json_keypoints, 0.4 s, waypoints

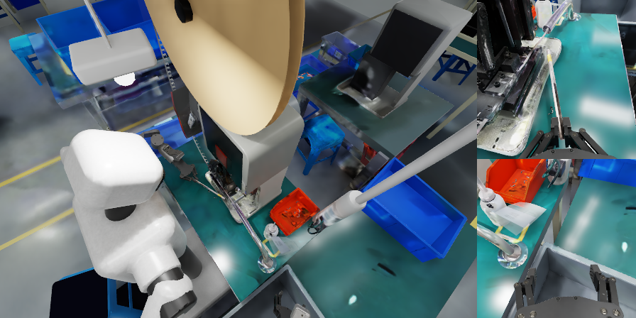R 257 -434 152, 75 31 -59, 39 -92 1, 72. L 246 191 77, 22 -88 -42, -97 -24 0, 6. Camera 109 -334 1049, 32 43 -84, 80 -60 0
{"right": {"points": [166.8, -471.0, 222.8, 238.4, -391.4, 151.6, 274.6, -476.4, 153.0]}, "left": {"points": [219.6, 296.3, 127.1, 233.7, 187.5, 76.6, 259.0, 193.9, 76.7]}}

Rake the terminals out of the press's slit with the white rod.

{"left": {"points": [214.6, 300.4, 122.9, 230.1, 191.9, 73.0, 249.5, 196.5, 72.9]}}
